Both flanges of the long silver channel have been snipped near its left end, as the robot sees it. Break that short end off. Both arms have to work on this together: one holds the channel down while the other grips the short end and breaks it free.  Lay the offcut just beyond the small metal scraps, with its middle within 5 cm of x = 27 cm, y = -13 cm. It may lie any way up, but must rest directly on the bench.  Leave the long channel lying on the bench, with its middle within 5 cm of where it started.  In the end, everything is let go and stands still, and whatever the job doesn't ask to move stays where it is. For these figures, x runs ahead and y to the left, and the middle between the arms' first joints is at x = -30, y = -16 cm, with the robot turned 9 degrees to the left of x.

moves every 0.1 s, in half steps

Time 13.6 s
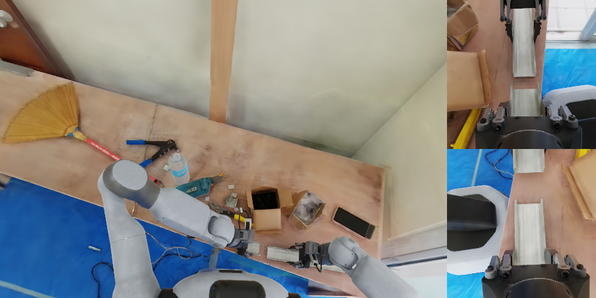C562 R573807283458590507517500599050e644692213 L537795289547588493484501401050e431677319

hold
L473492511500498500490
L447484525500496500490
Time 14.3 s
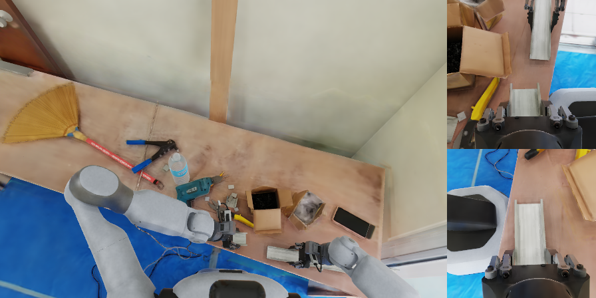C562 R573807283458590507517500599050e644692213 L522790299551586500498502400050e413670310

L454484550501478494490
L458484554503478494490
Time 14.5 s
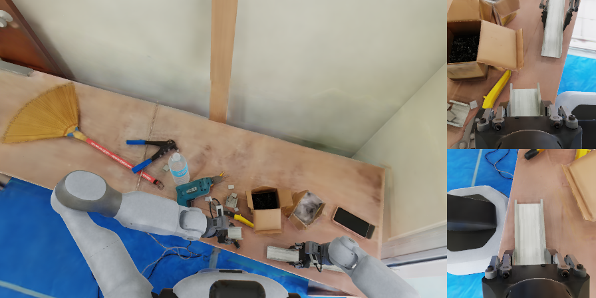C562 R573807283458590507517500599050e644692213 L517788304552585505506502400050e407669305

L469488558503478494490
L478490567501478494490
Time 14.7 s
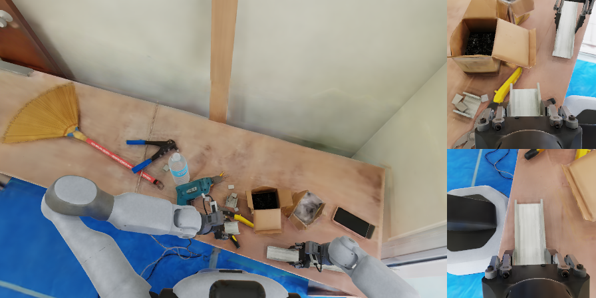C562 R573807283458590507517500599050e644692213 L515787309554584509514502401050e402669302

L481492571501478494490
L489496574503478494490
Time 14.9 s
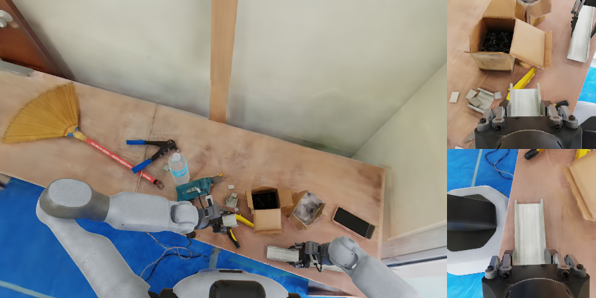C562 R573807283458590507517500599050e644692213 L513786317555582514521502402050e400670301

L495498575503476494490
L499500573503478496490
